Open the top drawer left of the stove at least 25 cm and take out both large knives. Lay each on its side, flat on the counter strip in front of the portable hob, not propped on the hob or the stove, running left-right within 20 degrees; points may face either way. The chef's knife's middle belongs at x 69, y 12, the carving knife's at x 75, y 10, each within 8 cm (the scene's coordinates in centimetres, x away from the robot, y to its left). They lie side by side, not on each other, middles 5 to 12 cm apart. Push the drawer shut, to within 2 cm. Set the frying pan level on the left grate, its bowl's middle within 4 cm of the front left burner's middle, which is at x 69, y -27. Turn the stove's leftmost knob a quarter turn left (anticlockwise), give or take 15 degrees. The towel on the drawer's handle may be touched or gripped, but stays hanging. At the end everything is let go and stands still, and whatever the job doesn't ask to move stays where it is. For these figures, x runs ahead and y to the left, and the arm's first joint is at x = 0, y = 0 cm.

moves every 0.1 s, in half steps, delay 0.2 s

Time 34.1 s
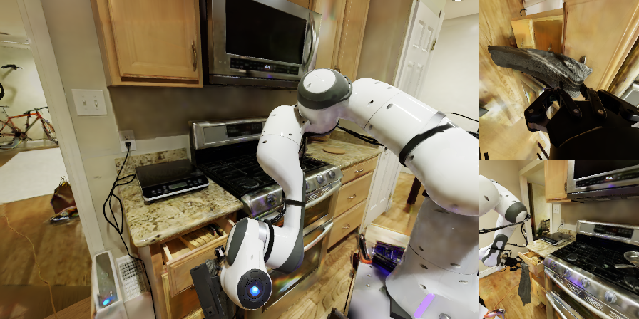C519 R483642384474563573461424552040e551507389

R590504382493502498490
R590502382493502498490
R587502387493502498490
R587502387493504498490
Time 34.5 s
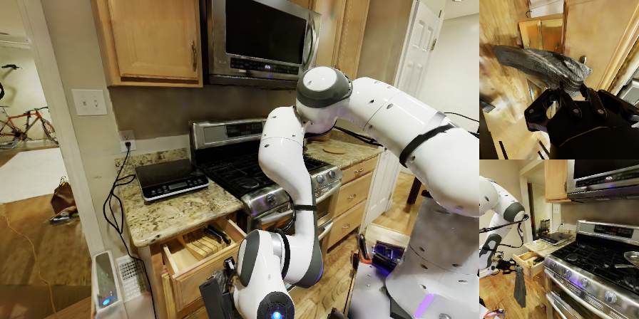C519 R490642374474563573461424552040e549506386

R586502389493504498490
R581502395495504497490e469508463
R568502415e475508470
R562502425
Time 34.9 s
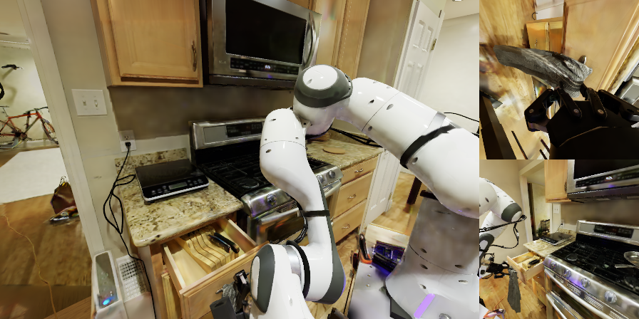C519 R499642362474564573461424552040e545507382

R554502433
R550502441
R547502446
R544502448
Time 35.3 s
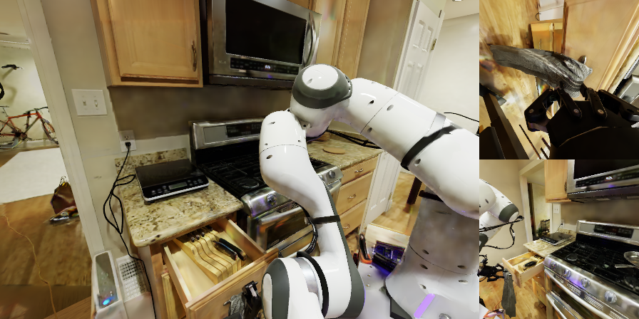C519 R504642354475564573461424552040e542507378

R543502451
R541502453
R541502453
R541502453
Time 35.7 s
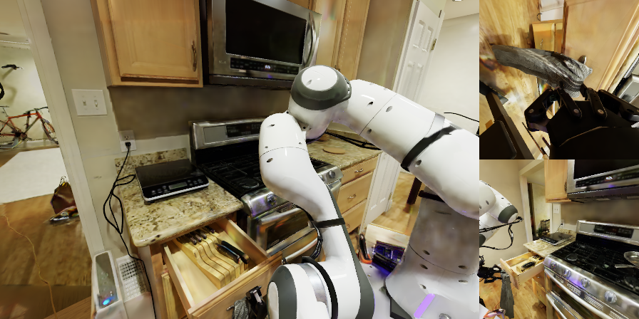C519 R506642351475564573461424552039e541508376

R540502456
R535502461
R532502466
R529502469
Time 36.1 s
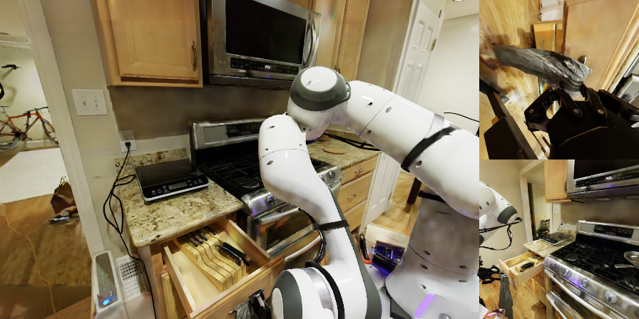C519 R508642348475564573461424552039e540509375

R527502472
R528502474
R528502474
R528502474
R528502474
R515500486498502499523
R502498499502500499523
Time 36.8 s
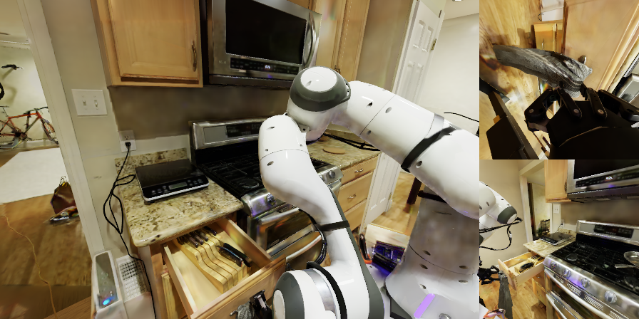C519 R508642348475564573461424552039e540509375

R508478485498502499523
R517454472496502499516
R519420472496502499496
R524392481498502499492
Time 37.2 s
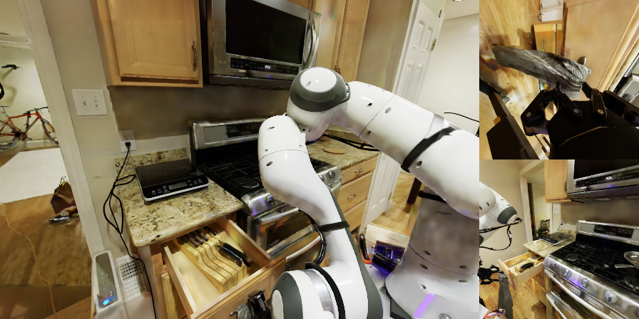C519 R508642347475564573461425553059e540509375

R525364499501500498484
R529348515503498497492
R531342523506498498482
R536342525508498498486
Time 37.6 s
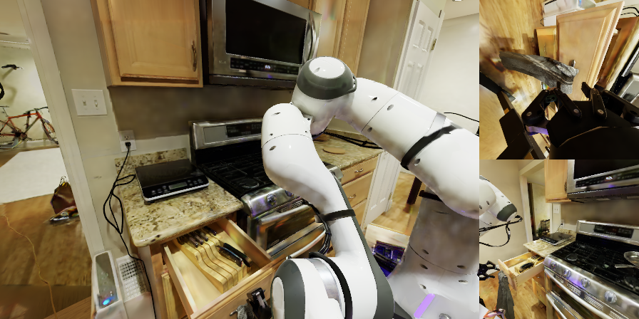C519 R506629341476568570462427557049e545501377

R536384525508496498493e580388488
R535426521510496497500e555416481
R534462518508496498500
R532480512508498498500
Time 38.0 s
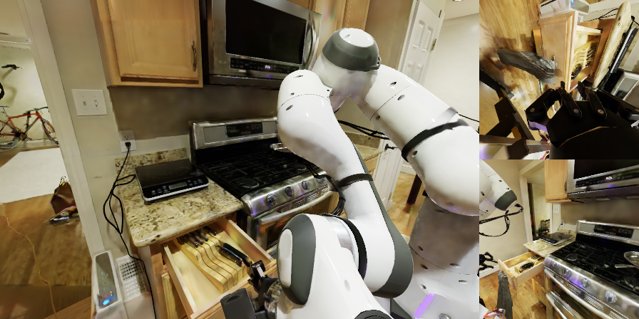C519 R506613343476568570463427557034e554490380

R529484509
R527484507
R521482507
R512484505
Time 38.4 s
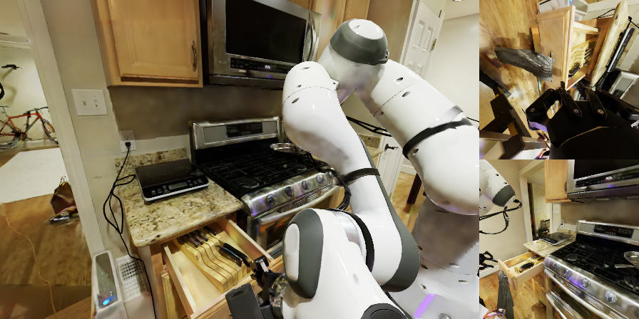C519 R509612344476566571461427556034e556487379

R504488505
R501496504
hold
R500504500
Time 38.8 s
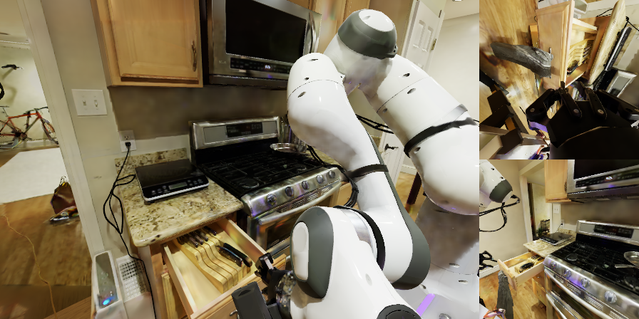C519 R511609344475565572461425554034e557483377

R499506498
R499504498
R499504496
R499504496
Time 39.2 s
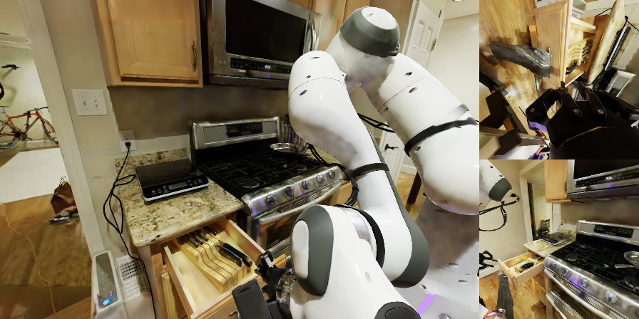C519 R511609345475565572461425554034e558483376

R499504496
R499504496
R499504496
R499504496
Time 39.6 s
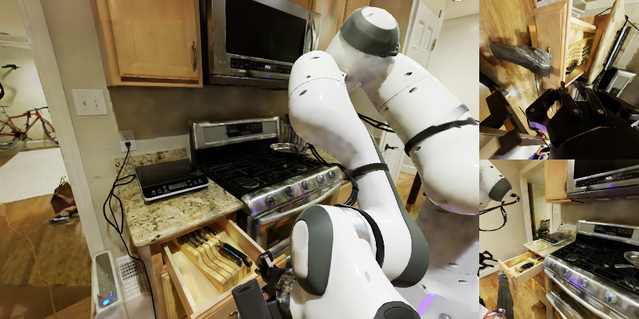C519 R511609345475565572461425554034e558483376

R499502496
R498502499
hold
R496498501
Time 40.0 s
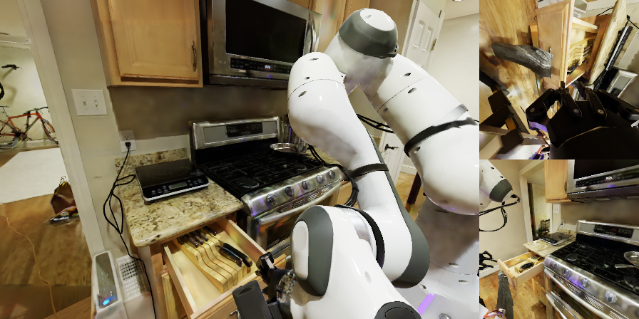C519 R511610344476565572461426555034e557483377

R495498504
R497498503
R497498503
hold
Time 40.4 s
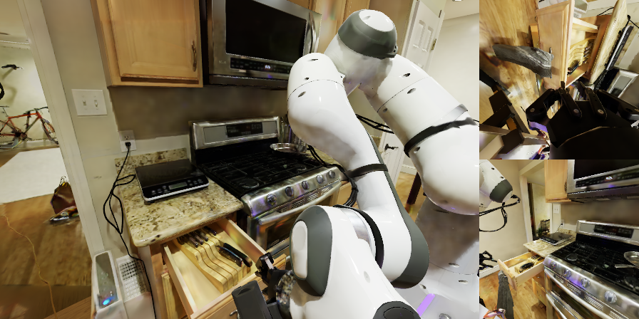C519 R511610344476566571461426555034e557484377

Re501500502
R499500504501502502500e501500502
R500502506499508504500e500500500
R500504508496514507500e500500500
R503508512494522510500e500500500
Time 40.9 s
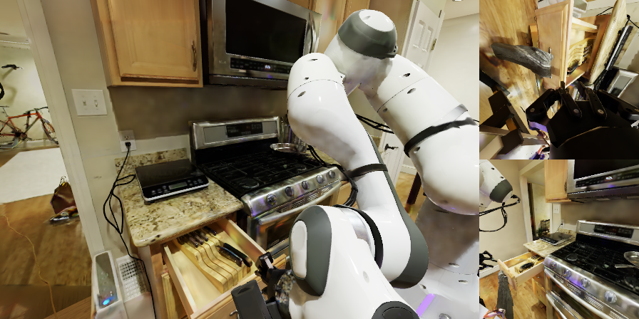C519 R511610345476565572462426555034e557484377

R506512515493530512500e498500499
R509516516492536515500e497500497
R513518517490544517500e495500495
R512518515489548520500e493498491
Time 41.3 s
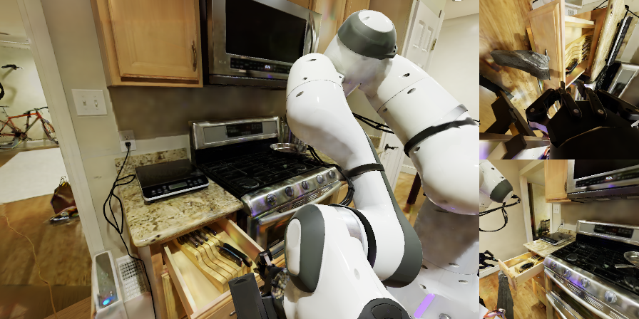C519 R510610346478565573472424559034e557484377

R512520513487554522500e493498489
R512520513488558526500e492496486
R510522512489562528500e491496484
R508522512490566532500e490494480
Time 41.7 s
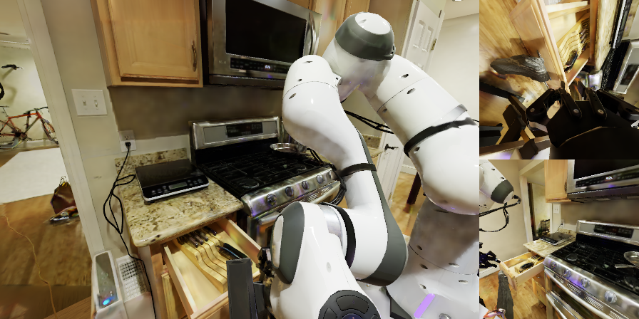C519 R511611351489566574499425567034e557485378

R505520511491570534500e490492478
R505518511492574538500e492490477
R503516512495578541500e491490475
R499514513497582542500e491488474
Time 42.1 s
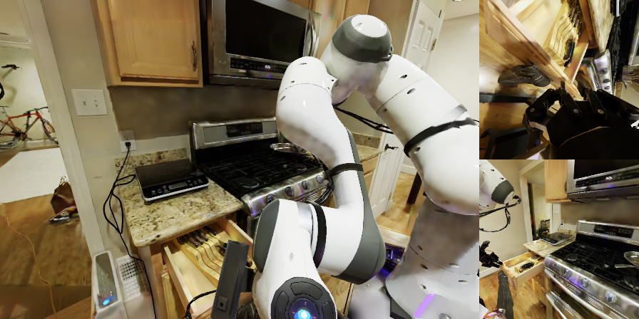C519 R512614354500568573528430565034e557485378

R497512511502584543500e490486472
R493508512504586545500e492484469
R489506511507588548500e491482467
R486502510509590549500e493480467
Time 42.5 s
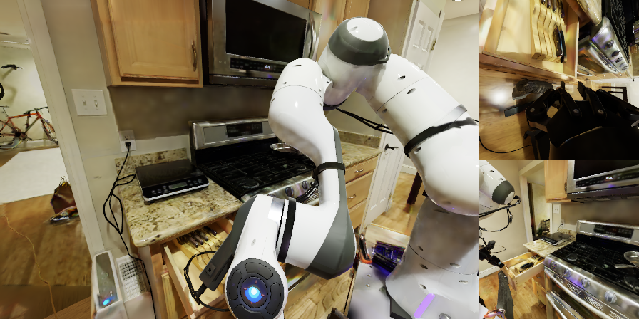C519 R512616357515571569565441547034e556486378

R482500511512594551500e495478466
R480496512516594550500e497476466
R477494513518596549500e497476466
R472494512520596549500e497476466
